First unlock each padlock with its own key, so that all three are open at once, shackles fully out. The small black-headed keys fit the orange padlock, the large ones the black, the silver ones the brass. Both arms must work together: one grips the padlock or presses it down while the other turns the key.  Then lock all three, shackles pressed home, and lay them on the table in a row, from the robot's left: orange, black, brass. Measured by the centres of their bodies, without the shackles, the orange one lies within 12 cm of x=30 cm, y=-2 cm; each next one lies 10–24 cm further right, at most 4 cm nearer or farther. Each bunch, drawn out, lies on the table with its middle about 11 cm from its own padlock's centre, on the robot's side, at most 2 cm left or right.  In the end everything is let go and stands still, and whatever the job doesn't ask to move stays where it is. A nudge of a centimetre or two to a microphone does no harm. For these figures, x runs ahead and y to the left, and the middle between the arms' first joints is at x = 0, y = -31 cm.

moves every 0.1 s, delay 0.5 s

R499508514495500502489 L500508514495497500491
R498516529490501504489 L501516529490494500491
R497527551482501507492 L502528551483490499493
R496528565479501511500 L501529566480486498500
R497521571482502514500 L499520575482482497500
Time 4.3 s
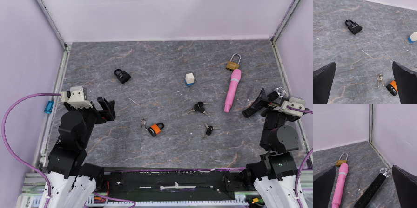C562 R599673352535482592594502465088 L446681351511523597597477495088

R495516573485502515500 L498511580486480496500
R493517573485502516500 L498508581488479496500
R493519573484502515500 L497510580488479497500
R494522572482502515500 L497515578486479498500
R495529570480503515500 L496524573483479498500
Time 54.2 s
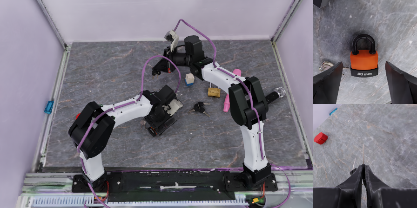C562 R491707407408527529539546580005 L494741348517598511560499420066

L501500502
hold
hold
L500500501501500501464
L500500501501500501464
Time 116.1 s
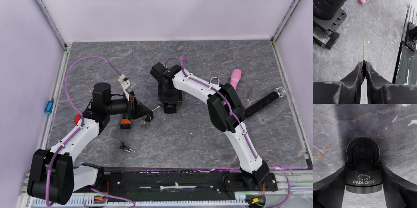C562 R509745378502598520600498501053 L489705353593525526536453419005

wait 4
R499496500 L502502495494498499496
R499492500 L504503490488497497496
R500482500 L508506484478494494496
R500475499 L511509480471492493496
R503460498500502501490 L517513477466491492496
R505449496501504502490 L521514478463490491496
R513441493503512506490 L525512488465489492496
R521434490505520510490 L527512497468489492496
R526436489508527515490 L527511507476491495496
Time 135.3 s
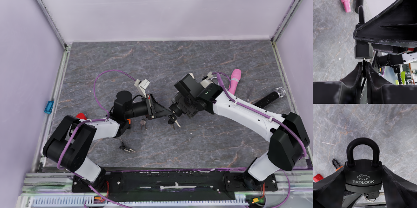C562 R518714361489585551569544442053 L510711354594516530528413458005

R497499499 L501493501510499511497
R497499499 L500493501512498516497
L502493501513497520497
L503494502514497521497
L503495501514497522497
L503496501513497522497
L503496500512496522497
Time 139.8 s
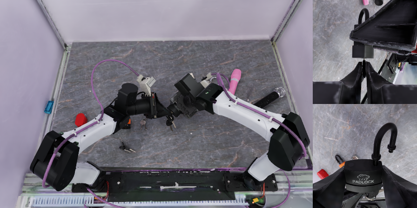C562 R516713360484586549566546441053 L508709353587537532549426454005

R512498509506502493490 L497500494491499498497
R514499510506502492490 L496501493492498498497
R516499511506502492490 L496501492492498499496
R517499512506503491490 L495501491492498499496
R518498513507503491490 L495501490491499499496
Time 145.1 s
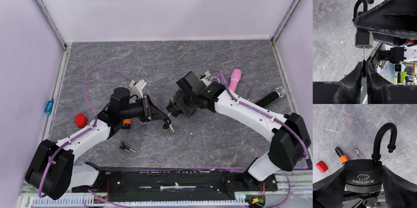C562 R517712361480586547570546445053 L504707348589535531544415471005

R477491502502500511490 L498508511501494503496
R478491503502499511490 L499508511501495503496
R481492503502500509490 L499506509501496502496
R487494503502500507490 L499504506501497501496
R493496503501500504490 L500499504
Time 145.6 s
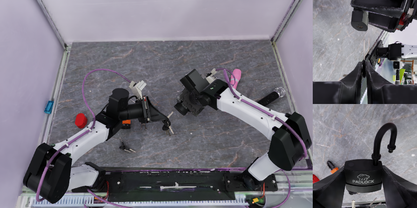C562 R523714362489587548572540443053 L504706347589533530542415470005

R497498502 L501497502
L501497501
L501498500
R502500500
R502500501
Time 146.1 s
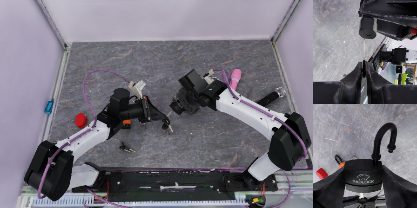C562 R518712363481585549568547444053 L503709349587536534546416472005

R502501500
R502500500
R502500500
R502500500
R502500500
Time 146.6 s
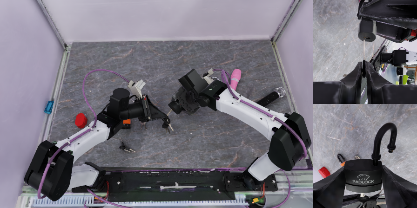C562 R517712363480585549568548444053 L503708350587535535546416471005

R502500500
R504500503 L498500496
R506500505 L496500494
R508499507 L493500491
R509499509 L492498489
R510499511 L490497487
R510498512 L488499486
R520497513 L487503486500498509496
R529496514 L487505486501494517496
R531496506 L491507492502489526496
R527496495 L495506499504486532496
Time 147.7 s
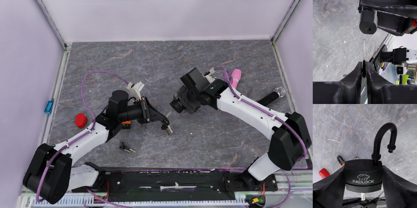C562 R519712365481585549568547443053 L502708348587535535545416471005

R514495488502496501490 L497506509505483536496
R504493489502496502490 L493509515506480539497
R500493494502497502490 L490516518505478541496
R500496495 L488517518505477542496
R500497496 L486516519507477542496
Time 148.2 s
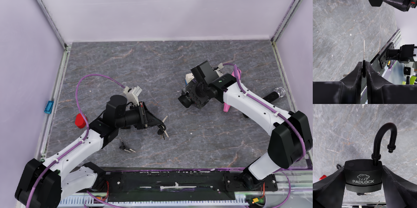C562 R529713370484586548567546441053 L499708343581544539556423471005

R500497496 L486513520508477541496
R500497496 L484512519508478537496
R500496498 L483511517508479534496
R499497500 L481512513507483527496
R499499501 L482513510507486522496
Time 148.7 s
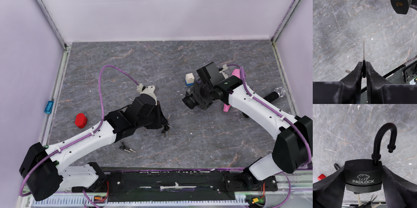C562 R532712369483586548567546442053 L504711345550569552586455477005

L482506507506490515496
L485498505506493510496
L490490505505495506496
L492489504505496505496
L493489503504497505496
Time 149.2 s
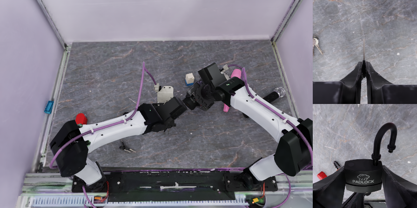C562 R532711367481585549568547444053 L505719350512578561599491492005

L493490503504497505496
L494492502503498504496
L493496501502498504496
L494500500501499503496
L497500500
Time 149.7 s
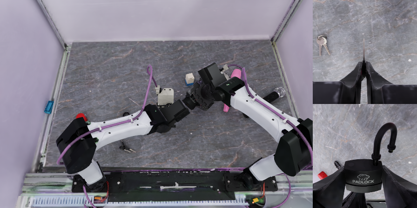C562 R532711368481585549568548444053 L503722351503577563600499497005

hold
hold
hold
hold
hold
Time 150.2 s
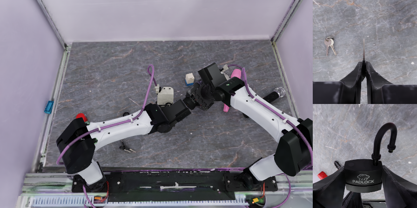C562 R532711367481585549568548444053 L501719351498575566600503500005

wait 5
L501514494
L501527487
L500539478
L496545472
L495540473
L495534474501497500496
L494528475501496499496
L492526475500496500496
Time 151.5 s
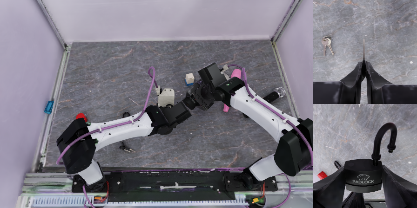C562 R532711367481585549568548444053 L502722349500575566600502498005

L491519479500496501496
L490515483501496501496
L488511490501496502496
L485510495501497504496
L483509499501497505520
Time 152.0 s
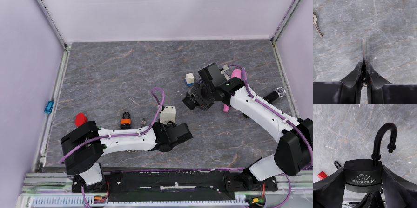C562 R532711367481585549568548444053 L503733338501576566600502496005

L483509500501498505520
L483510499500498506518
L483510499500498506500
L485508499500499505500
L487508498499499505500
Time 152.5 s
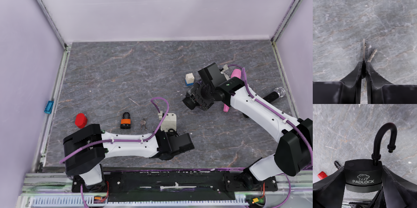C562 R532711367481585549568548444053 L505735333503575566600498498006

L491505498499500504500
L497500499499500501517
L500497500500500500517
L501488497500500499522
L502479493500500499511
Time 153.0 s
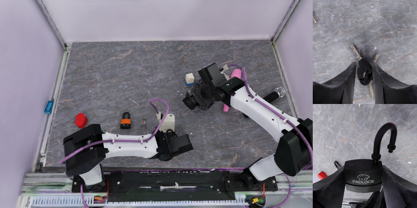C562 R532711367481585549568548444053 L502737333500574567600501499024

L503467487500500498507
L508454484501500496500
L510457489501500494500
L507468495502499495500
L503482500501499497500
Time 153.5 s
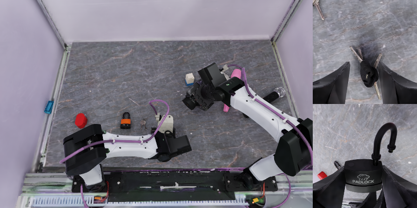C562 R532711368481585549568548444053 L499738332496575566600505500047

L503487501501499497500
L507487502501500496500
L509487502501500495500
L509487502501500495500
L507489502501500496500
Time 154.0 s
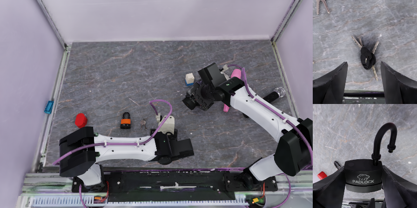C562 R532711368481585549568548444053 L500730327496576565600505499050

L504493501501500497500
L501498500
hold
hold
hold
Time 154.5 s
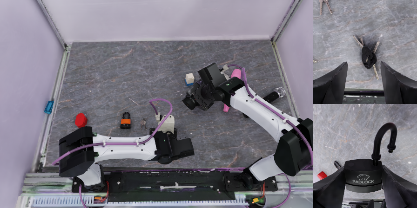C562 R532711368481585549568548444053 L500728327497575566600505500050

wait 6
R488501498500494502490 L499492500
R476502496499488504490 L499482500
R456504492499479507490 L491465503499502500492
R439504489499471510490 L484450507499503500492
R429503488501466513490 L464447514498508500494
R424498489502464515490 L446453519496511503500
R423497492503463517490 L431468522494515506500
R422498492503463518490 L426483519492519509500
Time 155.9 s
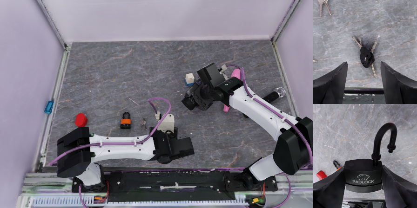C562 R530713367479586547569547446053 L501725327498575566600503500049

R429504492503466518490 L428496516490523511500
R438509491503470517490 L433500516490526510500
R455508492503477514490 L438502516490529508500
R467504496504483512490 L443503516490532506500
R476492500504489511490 L455503516491533504500
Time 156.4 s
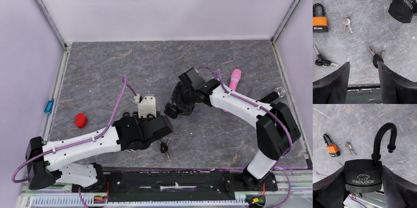C562 R508722362457585530581551470053 L485704335507573568600495496043

R481485501504492510490 L465503515493534501500
R485483499503494508490 L480500512495532499500
R487484498502495507490 L490496512498529497500
R489486497501495506490 L502493510501524496500
R489486497501495506490 L509493507502518495500
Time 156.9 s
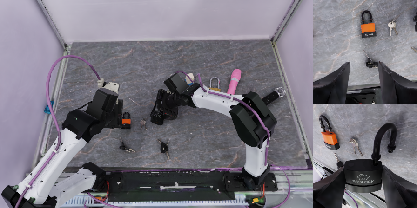C562 R493733359444581515581558490053 L452700344506580560599502487043

R490487497501496505490 L512491505503513495500
R491488499501497504490 L511490506503509495500
R494490500501498503490 L509490506503507495500
R497493501 L509491506502506495500
R500498501 L508493505502505495500
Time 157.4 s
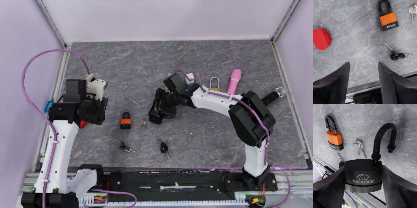C562 R491733360440579515579561493053 L439703347515585550594503466043

L506497503500503496500
L504500501500502497500
L503500501
hold
hold
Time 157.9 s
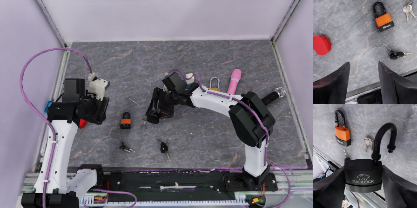C562 R488730359436576513576565497053 L441701348521583551591502458043

hold
hold
hold
hold
R502507501
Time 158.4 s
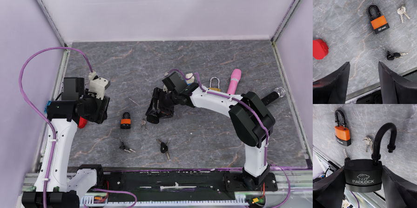C562 R488730359436576513576565497053 L442701348525583550590499456043

R502515501
R504519500
R506522499
R511526497
R515527496
R518525497
R521522499
R521519498
R521516497
R523516495
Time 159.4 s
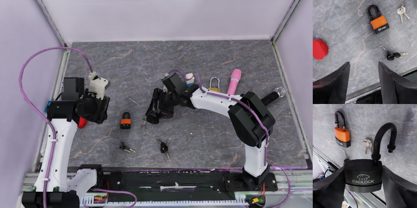C562 R488731359435575514576566498053 L442701348525583550590499456043

R527518494498500497490
R529519493498501496490
R529521493497501495490
R525523492497502488490
R522523491496501481490
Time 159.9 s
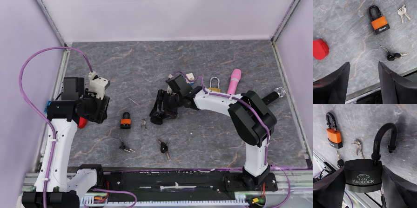C562 R493735360433573514574567499053 L442701349524583551590500457043

R518523490496501475490
R515521491496501471490
R510521491496501470490
R512524489495501469490
R517527488495501467490
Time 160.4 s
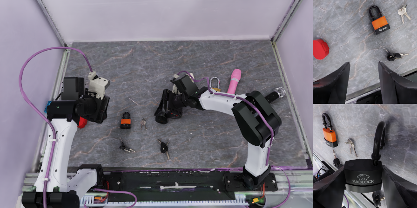C562 R498736361434574516575566500053 L442701349524583551590500457043

R522528488495502466490
R524528488495502466490
R526529487494502465490
R528530486494503464490
R530531485494503462490
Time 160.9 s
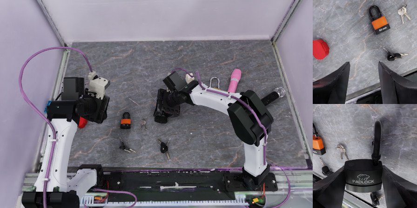C562 R497737362456588517590544500053 L442701349524583551590500457043

R531529483493503468490
R532527482493503475490
R532523482493503481490
R529516486495503485490
R524514489496503487490
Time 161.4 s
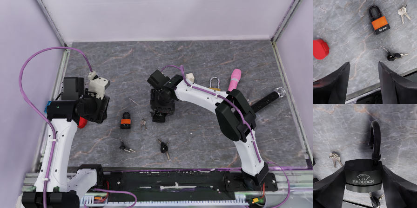C562 R495738363478596519598522501053 L442701349524583551590500457043

R523514490496503488490
R521513490496502489490
R517512491496501491490
R512510492497500494490
R507506494498500496490
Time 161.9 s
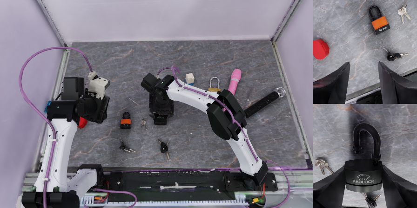C562 R498742362493598516600507500053 L442701349524583551590500457043

R503503496
hold
hold
hold
R500499500500500501518
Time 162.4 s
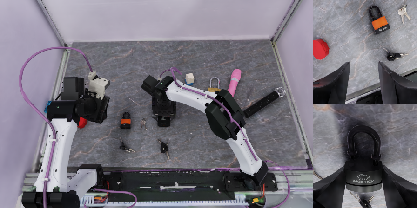C562 R502744360502599514600499498053 L442701349524583551590500457043

R502499501500500501518
R502499500500500501516
R501498501
R500493501
R500488502502500503500
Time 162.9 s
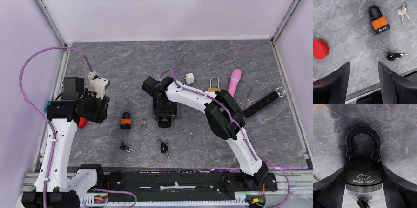C562 R503745360503599514600498498053 L442701349524583551590500457043

R499479503503500505500
R498470504505500507500
R497459504507499509500
R497451505509499511500
R493442504509498509460
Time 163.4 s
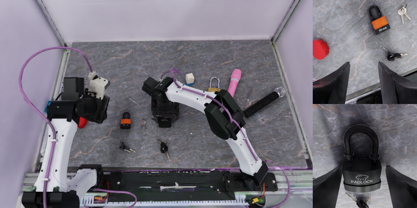C562 R504745359504599513600496498069 L442701349524583551590500457043

R490438502508496507460
R474442497512489504460
R459445492516482503483
R449468487520476501488
R446492486522473499500
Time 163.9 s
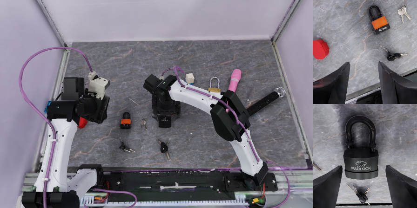C562 R504736359499598518600502498059 L442701349524583551590500457043

R459520493519478497500
R466535505516484499500
R479537513512491501500
R484531518510495503500
R487515518508497505500
